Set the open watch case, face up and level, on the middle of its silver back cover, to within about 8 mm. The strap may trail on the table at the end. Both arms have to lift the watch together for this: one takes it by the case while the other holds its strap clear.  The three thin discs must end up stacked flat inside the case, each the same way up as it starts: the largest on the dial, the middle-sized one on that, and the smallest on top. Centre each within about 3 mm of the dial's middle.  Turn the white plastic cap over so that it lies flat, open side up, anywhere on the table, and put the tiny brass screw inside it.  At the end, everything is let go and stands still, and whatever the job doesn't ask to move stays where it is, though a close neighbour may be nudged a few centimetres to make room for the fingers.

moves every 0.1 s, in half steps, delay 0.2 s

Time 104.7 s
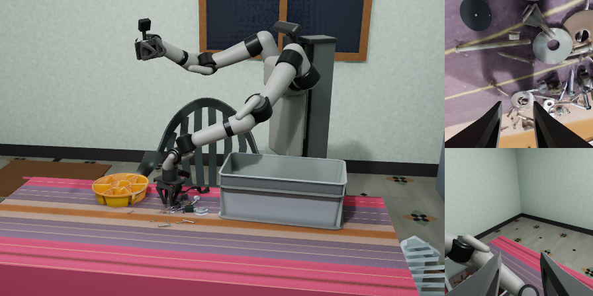C520 R451564680557497418418510443037e488593776 L455703652493599491586501449030e536611658

L496492498500508502500
L492496496
L492498494
L494500494
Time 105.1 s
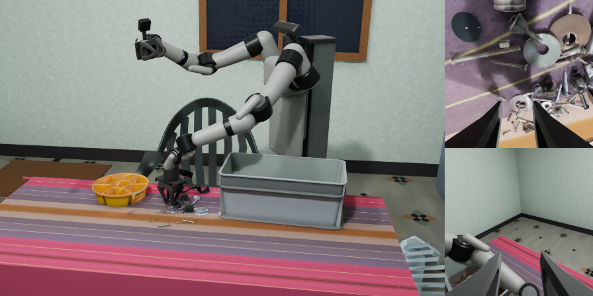C520 R451564680557497418418510443037e488593776 L456703653493599492582501443030e536611658

L494500496
L494502494
L492500496
L492500500
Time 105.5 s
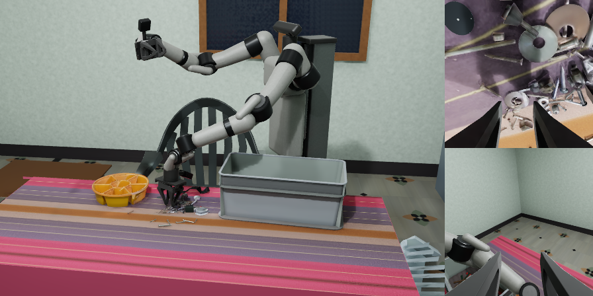C520 R451564680557497418418510443037e488593776 L456703651493599491583501444030e536611658

L494502502
L496502500
hold
L494496500
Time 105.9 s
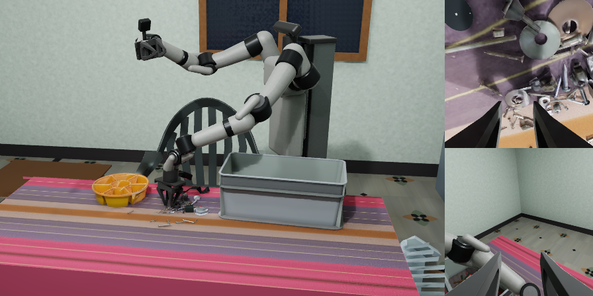C520 R451564680557497418418510443037e488593776 L456704651493599491583501444030e536611659

L494496500
L494496500
L496498500
L496496500
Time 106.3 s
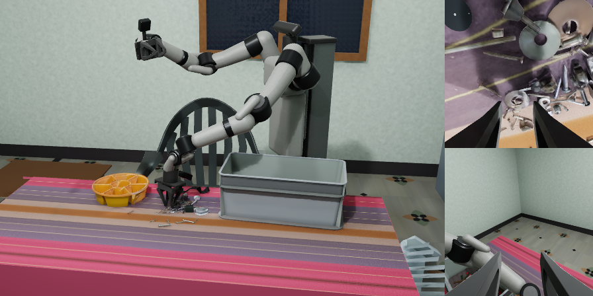C520 R451564680557497418418510443037e488593776 L455704651492599491583501444030e536611659

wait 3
L500502500
L498506500
L498506500
L500508502
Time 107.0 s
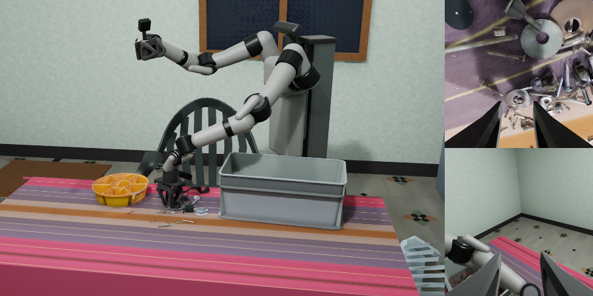C520 R451564680557497418418510443037e488593776 L455704650492599491582501443030e535611659

L502510502
L502510502
L502508502
L502508502
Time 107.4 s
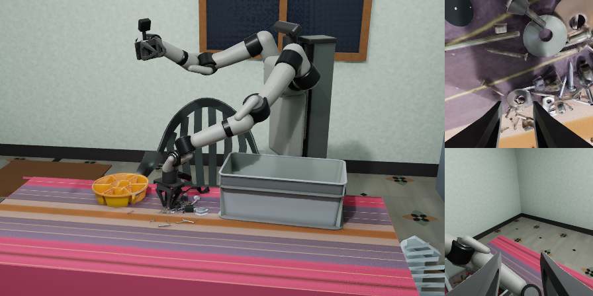C520 R451564680557497418418510443037e488593776 L454704650492599490582501443030e535611660

L502506500
L504504500
L504504500
L504504500
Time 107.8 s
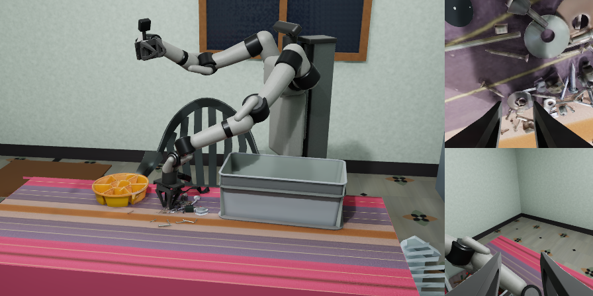C520 R451564680557497418418510443037e488593776 L454705650492599490582502443030e534612660

L504504502
L504504502
L502504500
hold
L502504502
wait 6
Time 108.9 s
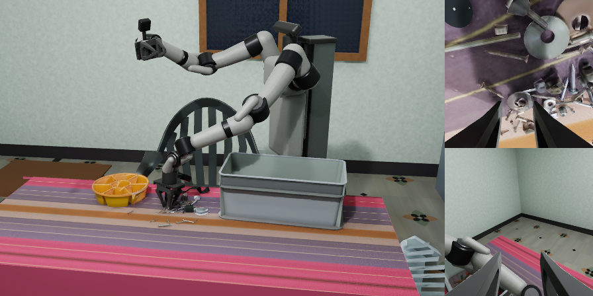C520 R451564680557497418418510443037e488593776 L454705650492599491582502443030e534612660

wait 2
L502500502
hold
L504502500
L504502504
L504502504
L504502504
L506504504
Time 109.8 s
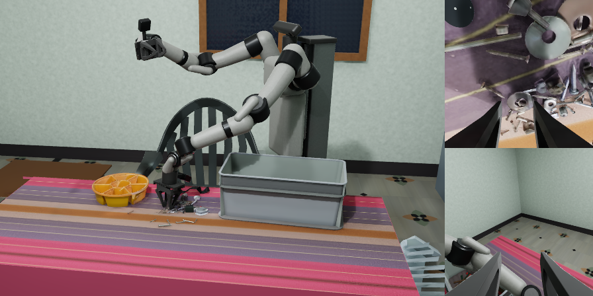C520 R451564680557497418418510443037e488593776 L454705650491599491583502444030e535612660

L506504504
L504504502
hold
hold
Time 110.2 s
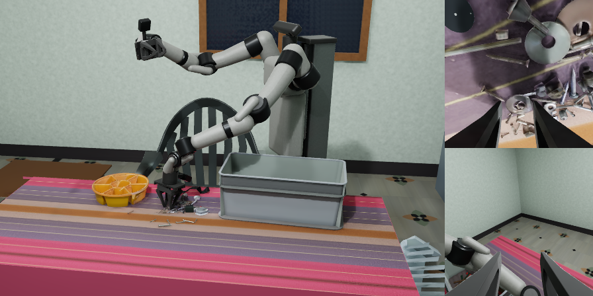C520 R451564680557497418418510443037e488593776 L455705651491599491583502444030e535612660

L502498500500502500495
L502498500500502500495
L502500500500500498494
L500500500500500498494
L498498498500500500495
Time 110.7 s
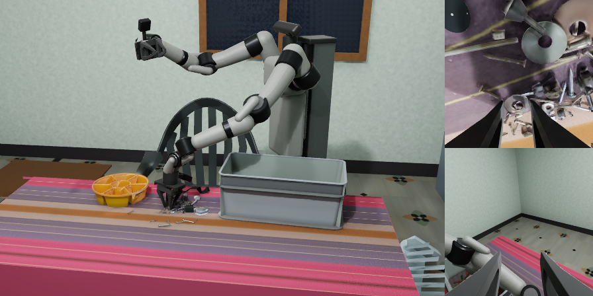C520 R451564680557497418418510443037e488593776 L455705651492599491582502443026e535612660

L500500500500500500494
L498498500500500500507
hold
hold
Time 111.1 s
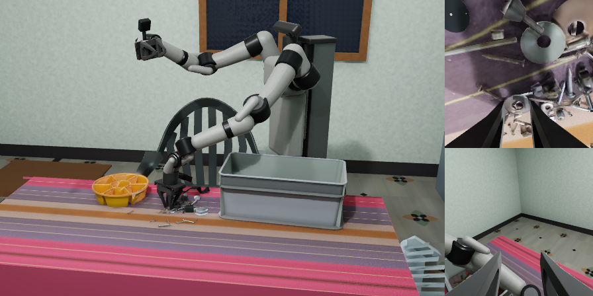C520 R451564680557497418418510443037e488593776 L455705651492599491582502443024e535612660

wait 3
L500498500
L498496498
L496494498
L496492498
L494490498
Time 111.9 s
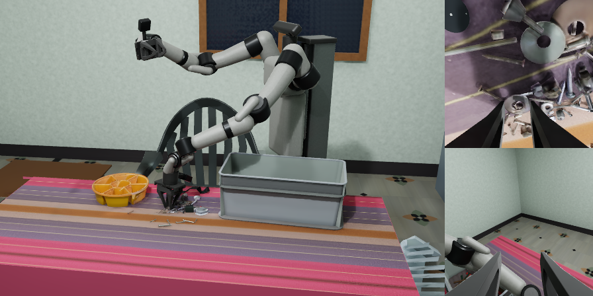C520 R451564680557497418418510443037e488593776 L455705651492599492582502443024e535612660

L494488496
L494486494
L496484494
L496482492
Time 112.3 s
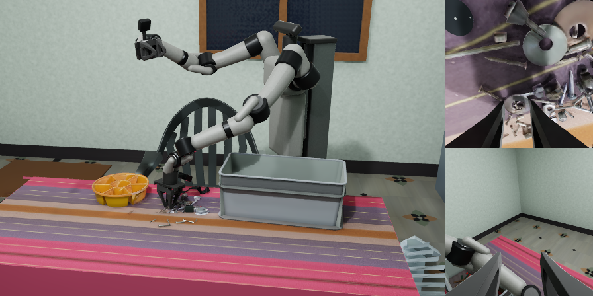C520 R451564680557497418418510443037e488593776 L455705651492599492582502443024e535612660

L494482490
L494484490
L496486490
L496488490
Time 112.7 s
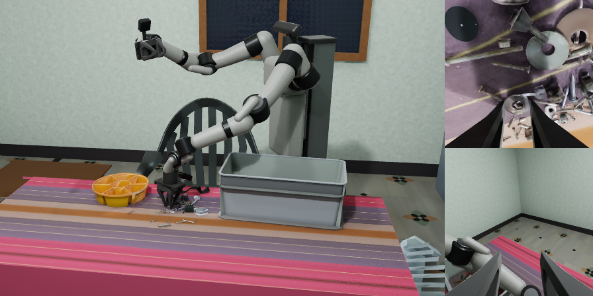C520 R451564680557497418418510443037e488593776 L455705653493599493582502443024e535612660

L496488490
L494488488
L494488490
L496492494
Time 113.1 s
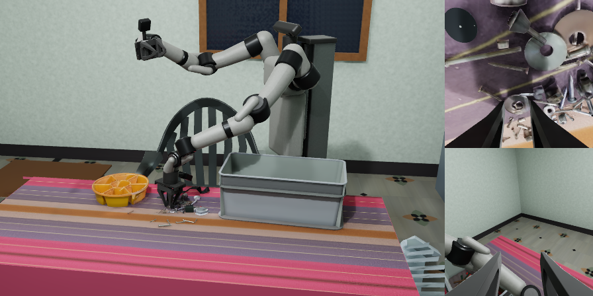C520 R451564680557497418418510443037e488593776 L455705652493600493582502443024e535612660

L498496496
hold
hold
hold
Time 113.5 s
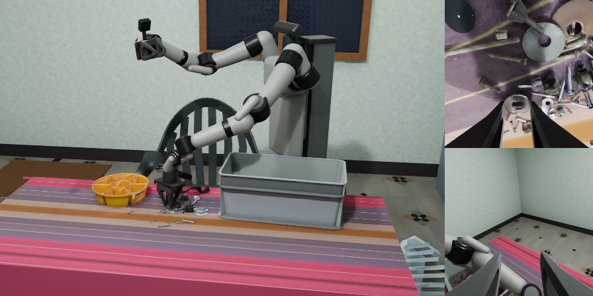C520 R451564680557497418418510443037e488593776 L455704651493599492582502443024e535611660

L498496502
L498492502
L500490500
L502492498
L502498494
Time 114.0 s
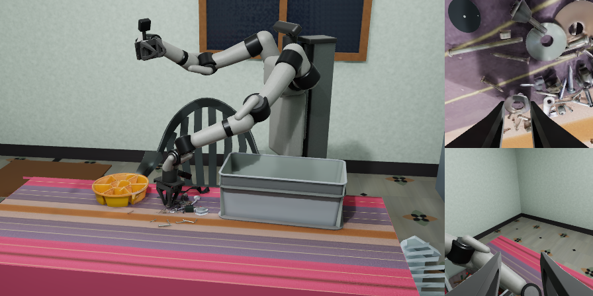C520 R451564680557497418418510443037e488593776 L455703652492599493582502443024e535611659

L500500494
L500500494
L500500492
L498500488
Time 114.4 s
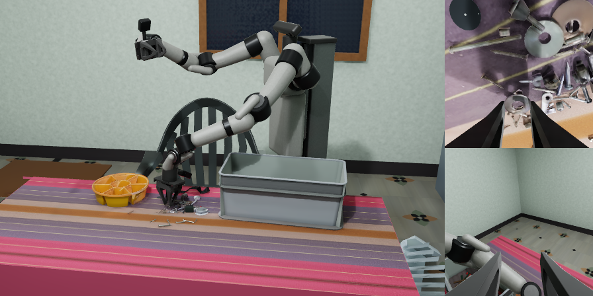C520 R451564680557497418418510443037e488593776 L455702651492599492582502443024e535610659

L498500488
L498504496
L496506502
L496508504
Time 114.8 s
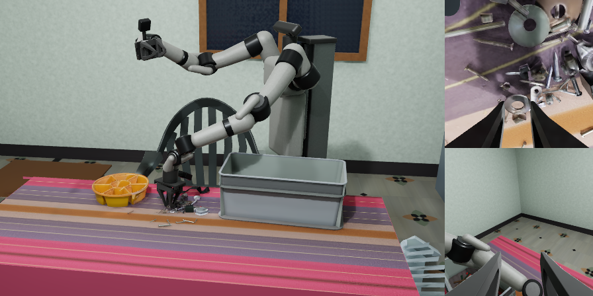C520 R451564680557497418418510443037e488593776 L456703648494599491583500444024e535610659

L498510504
L498508506
L498510504
L498512504
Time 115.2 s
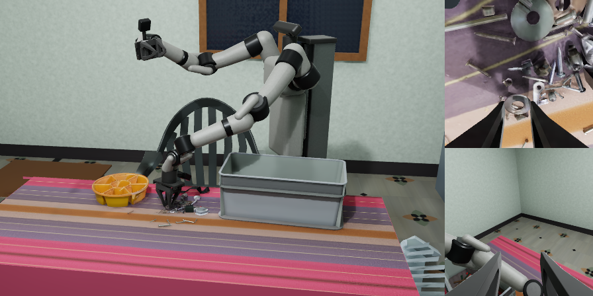C520 R451564680557497418418510443037e488593776 L455702647493599490583501444024e534610660

L502512506
L502512508
L500512506
L500510506
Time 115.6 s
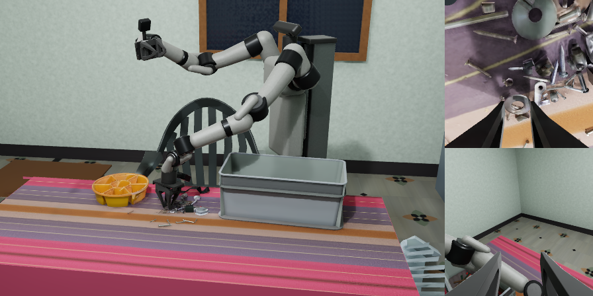C520 R451564680557497418418510443037e488593776 L454703647493599490583501444024e533611661

L502508508
L502506506
L502506506
L502506504
